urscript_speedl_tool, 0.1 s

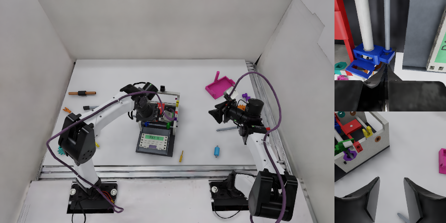R 209 767 489, -67 28 68, 71 0 70, 38. L -101 831 466, 25 96 9, -12 12 -99, 0. Camera 946, 0 85 53, 100 0 0

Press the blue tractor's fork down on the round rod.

speedl(in_tool([0.000, 0.000, 0.000, 0.00, 0.00, 0.00]), a=5) # right
rq_move(152) # right
speedl(in_tool([0.000, 0.000, 0.000, 0.00, 0.00, 0.00]), a=5) # left
rq_move(255) # left
